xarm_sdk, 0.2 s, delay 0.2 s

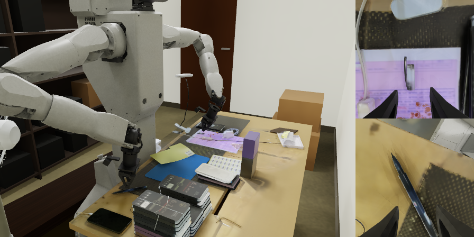R 236 -291 42, -11 -7 -99, -48 88 -1, 43. L 207 402 42, -37 -4 -93, -9 100 0, 37. Camera 958 -983 679, -53 77 -34, 82 57 0
right.set_servo_cartesian([236.1, -290.9, 41.6, -179.4, -7.2, -151.3])
right.set_gripper_position(406)
left.set_servo_cartesian([207.1, 401.7, 42.3, -179.9, -22.1, -174.7])
left.set_gripper_position(350)

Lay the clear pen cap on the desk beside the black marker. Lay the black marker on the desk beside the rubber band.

right.set_servo_cartesian([239.1, -288.3, 25.5, -179.6, -7.2, -151.6])
right.set_gripper_position(413)
left.set_servo_cartesian([196.4, 398.4, 26.3, -179.4, -22.2, -174.7])
left.set_gripper_position(363)
